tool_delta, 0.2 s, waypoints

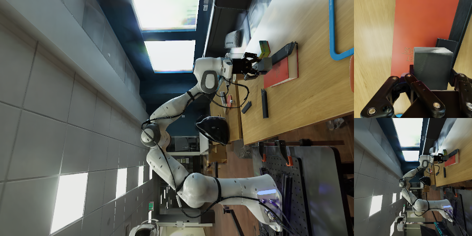R 763 399 -484, -1 100 4, -11 4 -99, 58. Camera 516, 96 -4 -28, 4 100 0

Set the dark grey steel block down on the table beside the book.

R522450475495501482460
